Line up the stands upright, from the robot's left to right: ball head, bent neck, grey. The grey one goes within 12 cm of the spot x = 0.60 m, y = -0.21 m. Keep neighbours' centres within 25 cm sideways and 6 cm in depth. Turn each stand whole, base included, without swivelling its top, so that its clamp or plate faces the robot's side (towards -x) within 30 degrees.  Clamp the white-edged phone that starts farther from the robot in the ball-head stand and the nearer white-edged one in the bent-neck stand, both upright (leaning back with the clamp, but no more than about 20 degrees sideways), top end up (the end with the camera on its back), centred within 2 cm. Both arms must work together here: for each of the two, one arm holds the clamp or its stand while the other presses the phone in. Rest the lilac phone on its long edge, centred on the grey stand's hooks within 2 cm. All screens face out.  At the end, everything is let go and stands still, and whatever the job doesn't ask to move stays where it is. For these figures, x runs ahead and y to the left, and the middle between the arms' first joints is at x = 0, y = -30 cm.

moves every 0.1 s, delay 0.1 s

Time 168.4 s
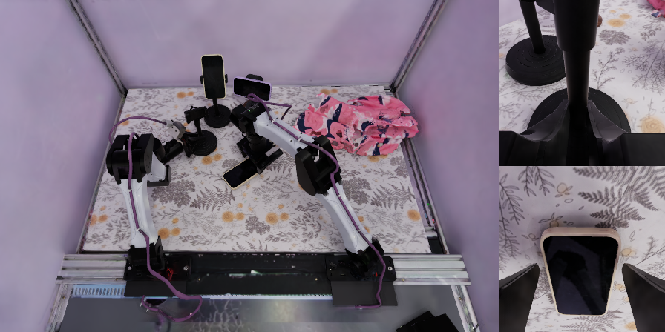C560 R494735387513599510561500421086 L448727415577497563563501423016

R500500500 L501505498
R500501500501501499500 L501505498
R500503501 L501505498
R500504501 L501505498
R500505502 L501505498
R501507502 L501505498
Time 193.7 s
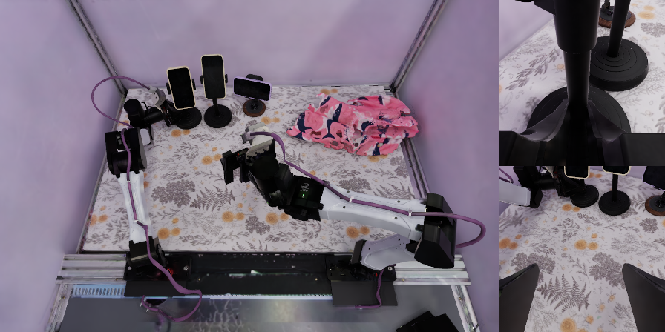C560 R483669358452518586588512547086 L431728447592499540540501408016

R498501500 L492500509500494499490
R498501500 L492500509500494499490
L492500509500494499490
L492500509500494499490
L492500509500494499490
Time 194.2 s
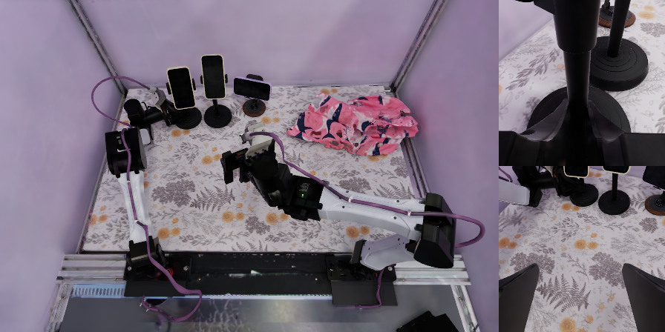C560 R483670358452518586588512547086 L431728447592499540540501408016

L492500509500494499490
L492500509500494499490
L492500509500494499490
L492500509500494499490
L492500509500494499490
L492500509500494499540
L492500509500494499540
L492499509500494499537
L493488508504496500500
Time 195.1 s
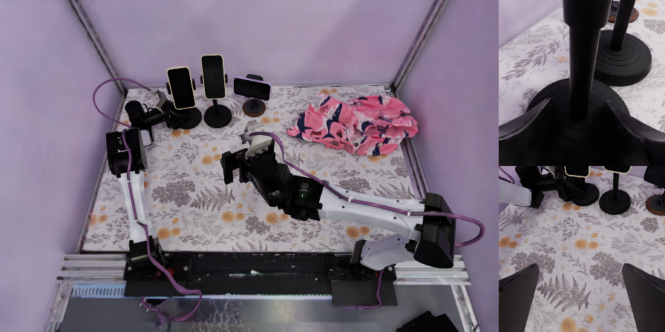C560 R483670358452518586587512547086 L431731447591500542542497409054

L494488507504497500500
L495489505504498500500
L497489503504500501500
L499489502505501501500
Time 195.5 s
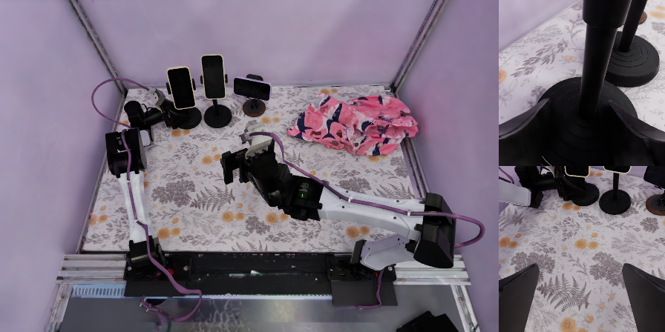C560 R483670358452518586587512547086 L429731449589499546545495411056

L501490501505501501500
L498486497503502502500
L495484493500503503500
L491485489498503503500
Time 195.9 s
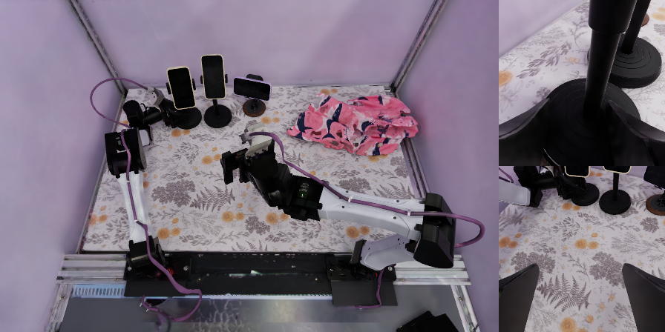C560 R483670358452518586587512547086 L428730449589499546546496411056

L489482486498503504500
L487479484499503504500
L488479483499504504500
L491479483500504504500
